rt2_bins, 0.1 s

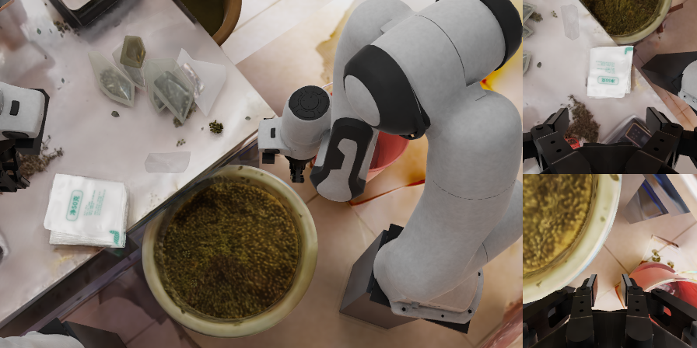R 298 -217 410, 1 2 -100, 96 -29 0, 29. L 313 256 763, -1 -2 -100, -95 30 1, 85. Camera -106 -25 1648, 31 -9 -95, -27 -96 0

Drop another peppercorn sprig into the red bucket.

0 120 147 130 128 128 127 170 128 128 128 128 128 128 0
